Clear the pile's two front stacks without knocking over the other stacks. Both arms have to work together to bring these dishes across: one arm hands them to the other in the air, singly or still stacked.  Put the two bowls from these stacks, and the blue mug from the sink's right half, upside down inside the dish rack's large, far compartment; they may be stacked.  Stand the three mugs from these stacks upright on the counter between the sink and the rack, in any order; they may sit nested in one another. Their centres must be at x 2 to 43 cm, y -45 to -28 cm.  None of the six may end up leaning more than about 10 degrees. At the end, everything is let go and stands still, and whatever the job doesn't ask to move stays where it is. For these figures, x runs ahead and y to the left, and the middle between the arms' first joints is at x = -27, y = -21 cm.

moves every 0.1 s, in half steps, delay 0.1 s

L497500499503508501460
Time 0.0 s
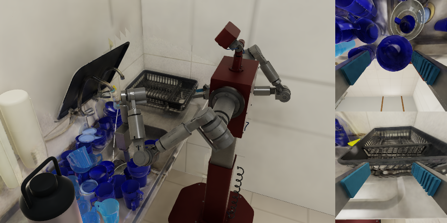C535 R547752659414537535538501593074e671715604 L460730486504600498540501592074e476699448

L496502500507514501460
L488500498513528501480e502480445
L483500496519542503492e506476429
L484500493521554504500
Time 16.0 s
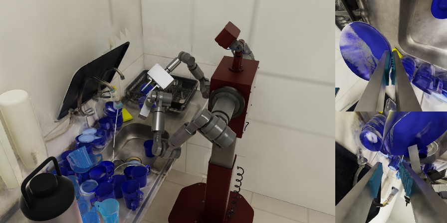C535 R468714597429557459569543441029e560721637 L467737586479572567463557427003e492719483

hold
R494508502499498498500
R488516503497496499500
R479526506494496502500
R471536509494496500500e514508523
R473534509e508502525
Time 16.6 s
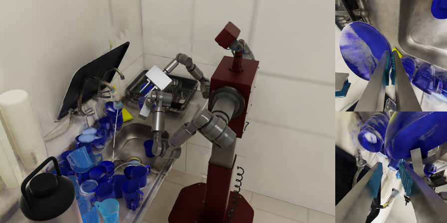C535 R464718598430556456570541442030e561722638 L467737586479572567463557427003e492719484

R479530511498498501500
R485520506498500501492
R491512504500500500492
R496506502500500500475
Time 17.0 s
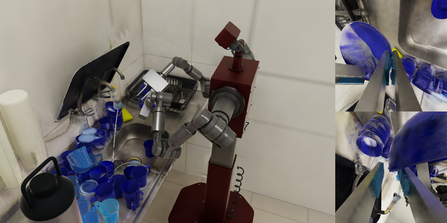C535 R460724600430555454571541442023e563722641 L467737586479572567463557427003e492719484

R500502500500500500477
R500500500500500500495e501496513
R500500500500500500495e501496513
R501500502500500500495
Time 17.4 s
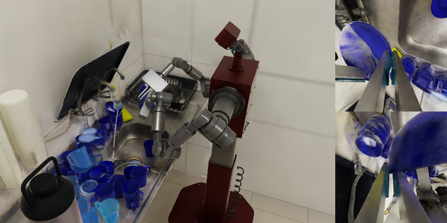C535 R460724599431555454571541442005e563722642 L467737586478571567463557427003e492719484

hold
hold
hold
L500500500500500500528
L500500500500500500528
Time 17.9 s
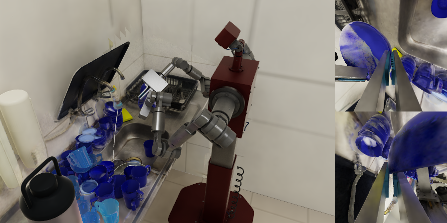C535 R460724599431555454571541442005e563722643 L467737586478571567463557427019e492719483

L501492493500500500510
L505484485
R502496510502496506495 L509484464496502500500
R503492524505490513495 L510488446492504501500
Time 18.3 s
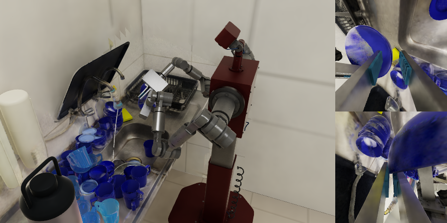C535 R460724600430555454571542443005e564722645 L469734582480572566462556426030e491718482

R507488549515482526495 L509514436484506502500
R509482570522476538495 L507542428476508503500
R513478585530476548495 L506578439468510502500e502508488
R517478595536476557495 L503608454462510498500e510510504
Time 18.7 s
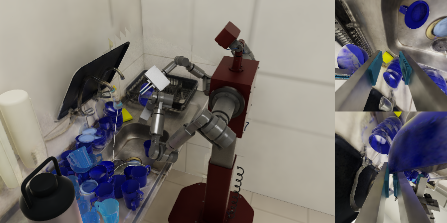C535 R461721612426544450565565462005e570724652 L470740569481581556458545421030e489718478

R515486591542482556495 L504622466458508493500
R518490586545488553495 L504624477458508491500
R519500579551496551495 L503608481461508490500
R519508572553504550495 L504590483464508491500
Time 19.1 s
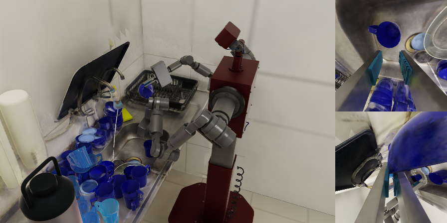C535 R465717631417527451533594497006e584728661 L470767562488595529454521414030e491718482

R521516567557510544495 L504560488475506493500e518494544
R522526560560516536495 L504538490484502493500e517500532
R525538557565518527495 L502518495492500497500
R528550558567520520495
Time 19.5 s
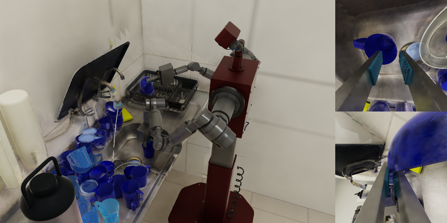C535 R469721646406517469504592540005e599734661 L471779559494599513452508413030e493716490

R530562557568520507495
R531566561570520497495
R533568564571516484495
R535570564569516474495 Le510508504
